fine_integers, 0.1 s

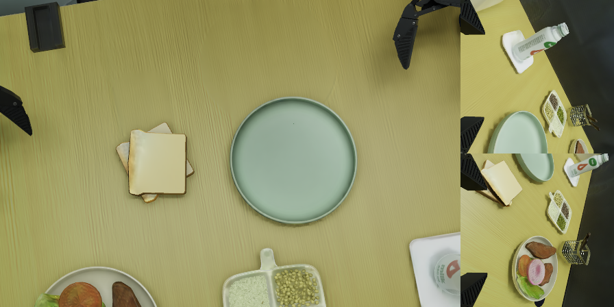R 388 -317 153, 59 51 -62, 59 -80 -10, 108. L 378 329 126, 84 -28 -47, -45 -85 -29, 108. Camera 566 -31 1080, -15 3 -99, 18 98 0
38804,-31689,15272,-24441,-7357,-11252,10780,37829,32901,12553,-25393,8720,-16157,10780

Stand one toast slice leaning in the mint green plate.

36609,-30143,15286,-23948,-8755,-10262,10780,37851,32374,12527,-24163,10060,-16416,10676
